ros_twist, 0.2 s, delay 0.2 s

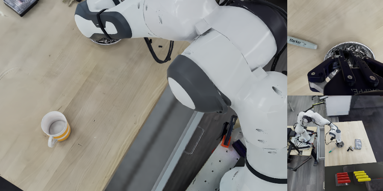R 620 -152 38, 0 -1 -100, 47 88 -1, 20. Camera 157 287 1057, 23 -30 -93, -79 -61 0

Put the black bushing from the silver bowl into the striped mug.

twist: {linear: {x: -0.009, y: 0.017, z: 0.183}, angular: {x: 0.00, y: 0.00, z: 0.00}}
gripper: {position: 0.000}
